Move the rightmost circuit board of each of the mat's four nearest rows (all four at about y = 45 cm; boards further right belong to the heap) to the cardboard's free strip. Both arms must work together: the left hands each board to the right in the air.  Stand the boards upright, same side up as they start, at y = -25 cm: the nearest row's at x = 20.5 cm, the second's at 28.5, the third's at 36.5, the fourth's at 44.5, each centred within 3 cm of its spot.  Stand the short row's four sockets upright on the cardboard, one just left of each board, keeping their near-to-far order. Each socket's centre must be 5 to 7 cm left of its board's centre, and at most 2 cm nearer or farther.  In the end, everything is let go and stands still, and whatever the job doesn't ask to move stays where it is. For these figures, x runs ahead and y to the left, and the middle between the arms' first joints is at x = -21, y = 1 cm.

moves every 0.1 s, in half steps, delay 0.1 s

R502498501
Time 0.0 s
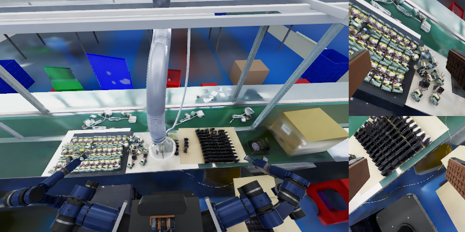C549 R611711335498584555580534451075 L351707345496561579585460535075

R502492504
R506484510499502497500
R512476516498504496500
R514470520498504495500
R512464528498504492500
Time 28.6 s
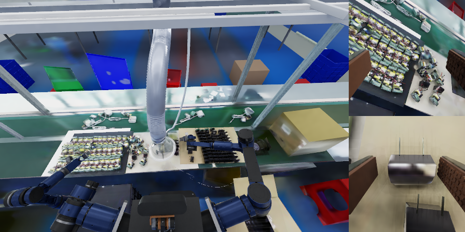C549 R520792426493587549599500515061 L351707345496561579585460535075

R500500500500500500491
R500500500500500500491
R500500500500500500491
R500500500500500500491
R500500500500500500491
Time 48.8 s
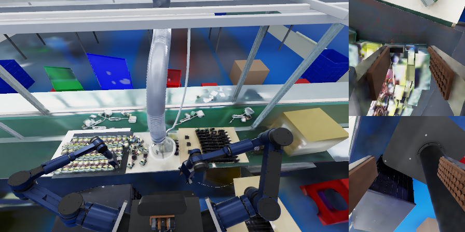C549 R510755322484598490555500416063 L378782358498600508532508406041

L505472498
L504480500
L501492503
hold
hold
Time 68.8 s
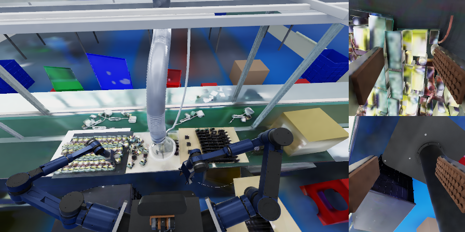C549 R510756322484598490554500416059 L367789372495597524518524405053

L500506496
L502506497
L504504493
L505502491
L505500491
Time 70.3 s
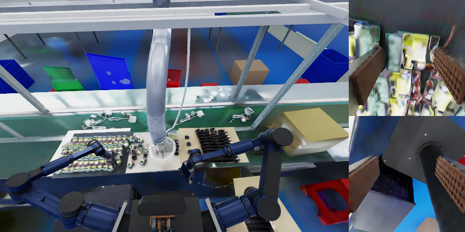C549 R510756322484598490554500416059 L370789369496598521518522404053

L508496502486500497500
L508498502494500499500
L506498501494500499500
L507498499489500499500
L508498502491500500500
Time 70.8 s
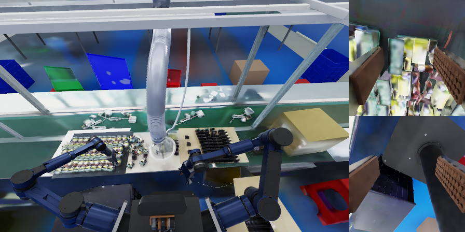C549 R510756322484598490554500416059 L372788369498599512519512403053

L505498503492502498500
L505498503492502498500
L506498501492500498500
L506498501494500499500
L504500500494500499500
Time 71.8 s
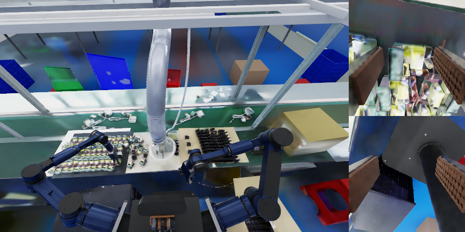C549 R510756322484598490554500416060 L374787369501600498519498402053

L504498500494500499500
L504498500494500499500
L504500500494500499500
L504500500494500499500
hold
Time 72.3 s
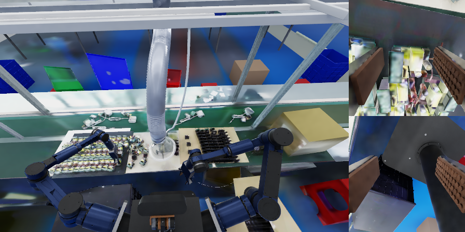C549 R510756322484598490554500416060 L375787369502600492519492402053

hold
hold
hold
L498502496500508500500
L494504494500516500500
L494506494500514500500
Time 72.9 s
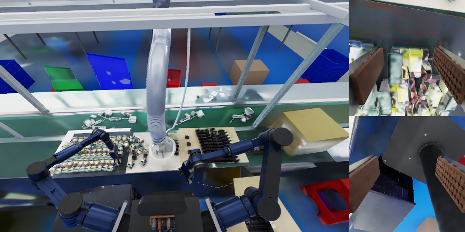C549 R510756322484598490554500416060 L375787369502600491514491401053

L496504495500508500500
L498506496
L500508500
L500506500
L500506500
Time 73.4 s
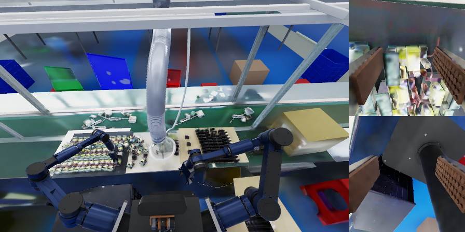C549 R510756322484598490554500416060 L375788368501600491509491401053

L500506500
L500506500
L500504500
L500504500
L500506500
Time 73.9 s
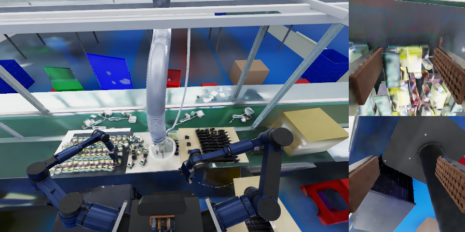C549 R510756322484598490554500416060 L374789368501600491509491401053

L498506499
L498504499
L500504500
L500504500
L501506498
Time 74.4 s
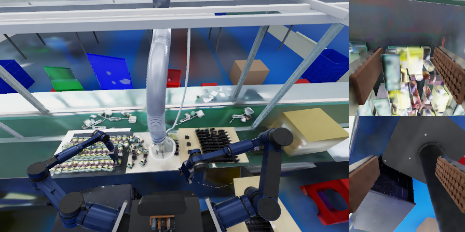C549 R510756322484598490554500416060 L374791368501600491509491401053

L500506500
L500504500
hold
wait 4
L500500500500500500495
L500500500500500500495
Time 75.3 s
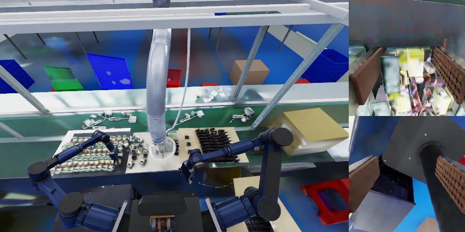C549 R510756322484598490554500416060 L374792368501600491509491401053

L500500500500500500490
L500500500500500500490
L500500500500500500490
L500500500500500500490
L500502500500500500495
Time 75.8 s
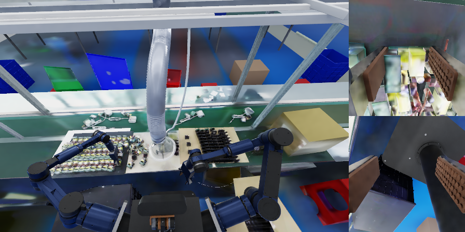C549 R510756322484598490554500416060 L374792368501600491509491401044

L500500500500500500495
L503488499500500500495
L504476500500500500505
L504472500
L504472500
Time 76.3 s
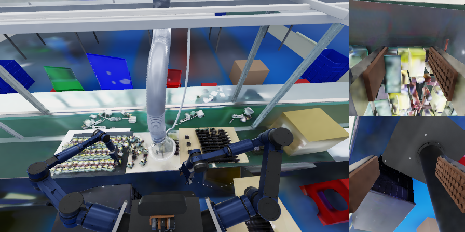C549 R510756322484598490554500416060 L375789368501600491508491401044

L503480499
L503480499
L505474498
L504472500
L504472500
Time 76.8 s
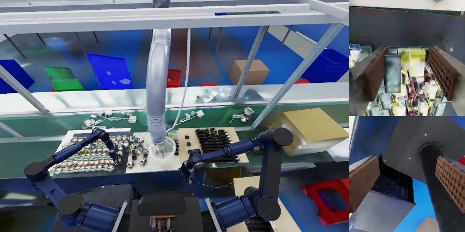C549 R510756322484598490554500416060 L376783367501600491508491401044

L504480500
L502492501
hold
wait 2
L533492498502512497500
L617472488509546489500
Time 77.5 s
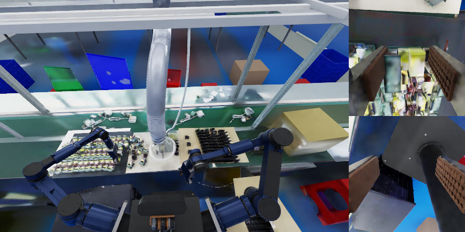C549 R510756322484598490554500416060 L378779367501600491507491401044

L704444462516584484500
L749424418522612482500
L744420367525630484500
L696430329526632492500
L630454321523620497500
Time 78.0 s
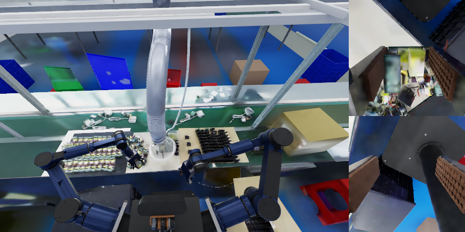C549 R510756322484598490554500416060 L433762344513599502422511438044

L570478349518596501500
L527494407511556504500
L506498469505520503500
L500500496
hold
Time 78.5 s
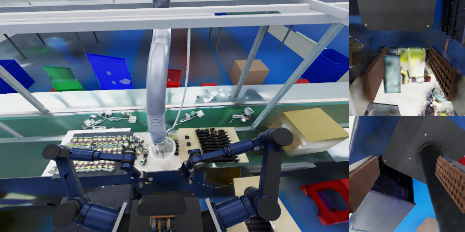C549 R510756322484598490554500416060 L447758317514599505401514495044

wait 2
L508500502500504500500
L526500508503514499500
L546500512506528501500
L566502514510542503500
L584506511510550503500
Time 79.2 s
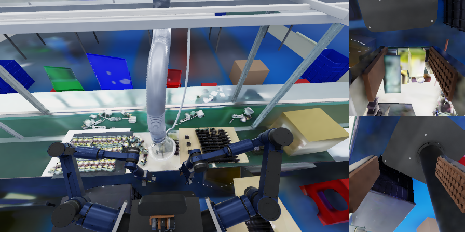C549 R510756322484598490554500416060 L454758320514599506402514511044

L597512502510556503500
L604514495511560504500
L605518486513560505500
L602520478511558504500
L592522472510552503500
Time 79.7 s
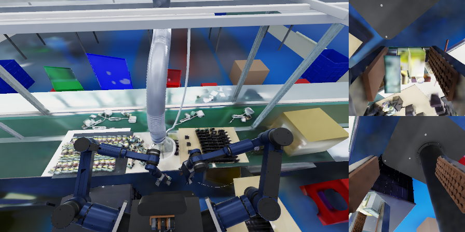C549 R510756322484598490554500416060 L481761320515598509423506563044

L574522471510542503500
L554518473507534504500
L533510482503520502500
L513504494
hold
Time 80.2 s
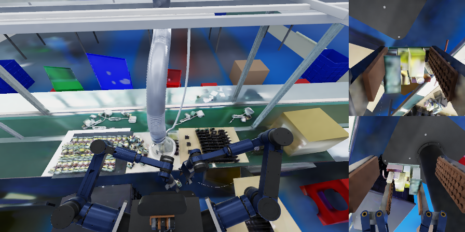C549 R510756322484598490554500416060 L496765314516598511446500584044

hold
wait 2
R484518496501500498500
R453554478505502496500
R447560468
R476530477
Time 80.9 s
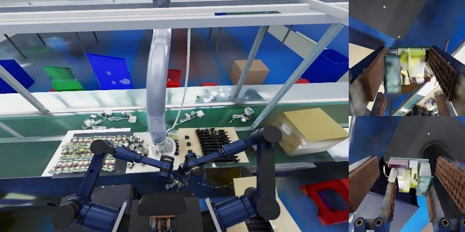C549 R504762320486599492553501415060 L497765314516598511446500584044

R497506494
hold
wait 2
R500500500500502500495
R500500500500502500495
R500500500500500500495
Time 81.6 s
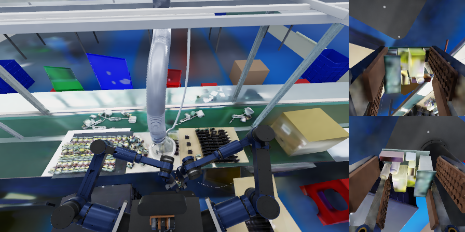C549 R502764318486599492553501415058 L497765314516598511446500584044

R500500500500500500490
R500500500500500500490
R500500500500500500490
R500500500500500500490
R500500500500500500495
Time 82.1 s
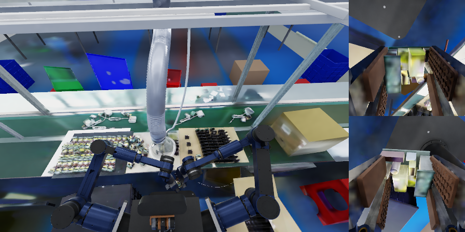C549 R502764318486599492553501415046 L497765314516598511446500584044

R500500500500500500495
R500500500500500500495
R500500500500500500505
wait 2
L500500500500500500514
L500500500500500500509
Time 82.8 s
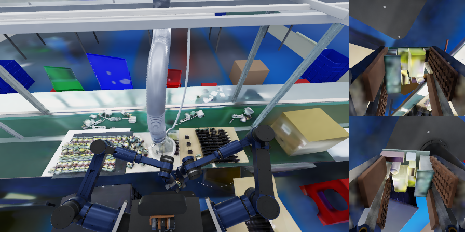C549 R502764318486599492553501415046 L497765314516598511446500584045

L500500500500500500506
hold
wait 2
L495490497
L488480493
L488476493
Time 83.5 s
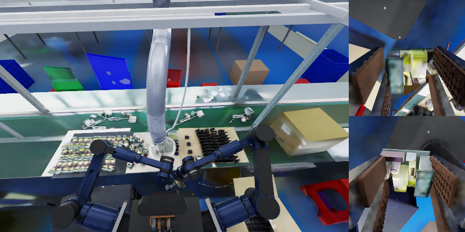C549 R502764318486599492553501415046 L496764313516598510446500584053

L488476493
L488476493
L488476493
L493486496
L499496502
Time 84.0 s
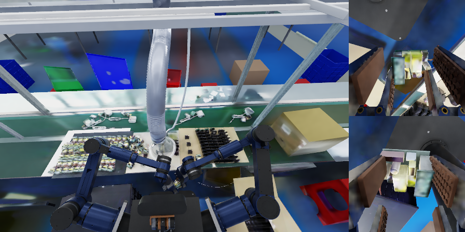C549 R502764318486599492553501415046 L493758311516598510446500584053

hold
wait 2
R495498518498504503500
R488496569493514512500
R497500639491524520500
R535514702492536526500
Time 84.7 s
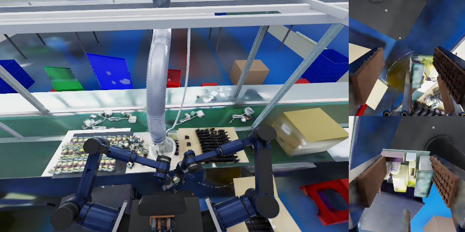C549 R500764329479597490547501412046 L493758311516598511446500584053

R595536738496544523500
R662560741501546514500
R705570711506544506500
R703564652507536499500
R639542584505522496500
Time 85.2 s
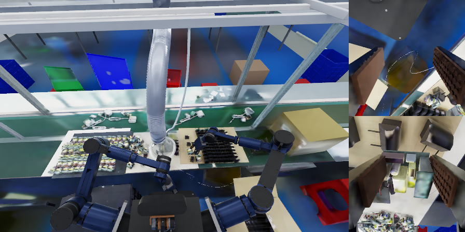C549 R535776387463593503513508401046 L493758311516598511446500584053

R556516527501510498500
R510502503
hold
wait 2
R502526501
R503574502500500496500
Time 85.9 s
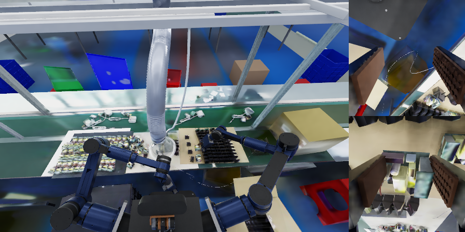C549 R547781394464593507505509401046 L493758311516598511446500584053

R505582496
R500542491
R501510498
hold
hold
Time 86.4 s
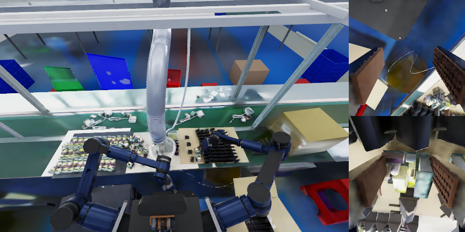C549 R548792394465594507506509401046 L493758311516598511446500584053

hold
hold
R500500500500500500516
R500500500500500500516
R500500500500500500512
hold
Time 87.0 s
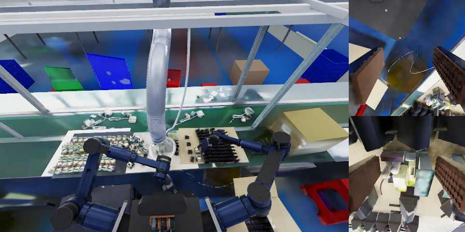C549 R548792394465594507506509401059 L493758311516598511446500584053

hold
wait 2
R504488498
R508476498
R510474499
R509474500
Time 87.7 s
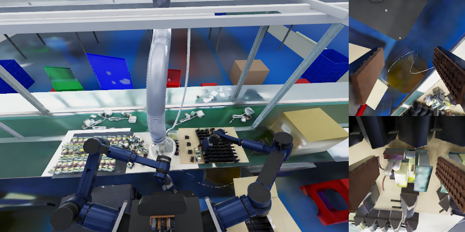C549 R548790394465594507506509401060 L493758311516598511446500584053

R509474500
R510474499
R510474499
R509478500
R504488500
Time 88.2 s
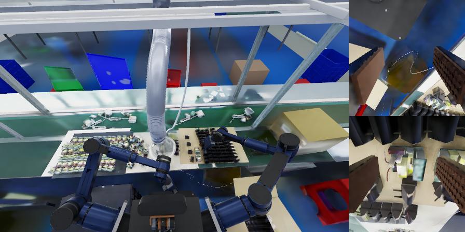C549 R551782393465594507506509401060 L493758311516598511446500584053

hold
hold
hold
R469488485499496502500
R395454442497484505500
R326418381492470507500
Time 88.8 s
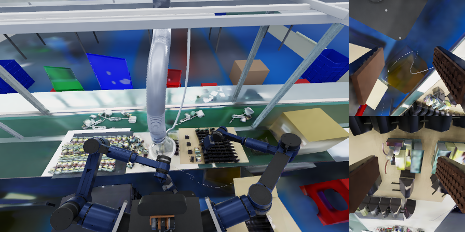C549 R545779390464593505508509401060 L493758311516598511446500584053

R306400323492460502500
R336404283496454491500
R397426272501452482500
R461454298507458476500
R500478350511468476500
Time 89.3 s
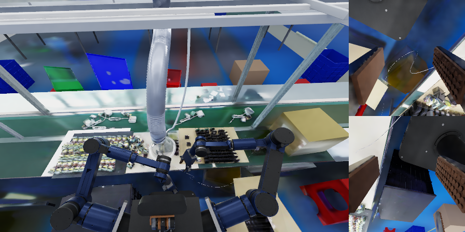C549 R508757338473596488544501410060 L493758311516598511446500584053

R513494416509480484500
R507500472503492495500
hold
hold
hold
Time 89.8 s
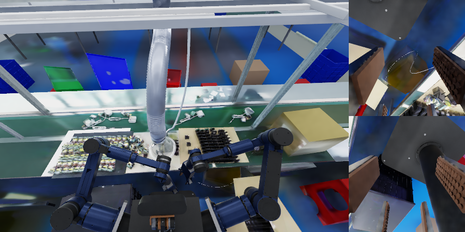C549 R510756322484598489555500416060 L493758311516598511446500584053

hold
L495500504500496500500
L486496517498486496500
L470494533494474494500
L453496547491462492500
L439498555490452490500
L423502559488446489500
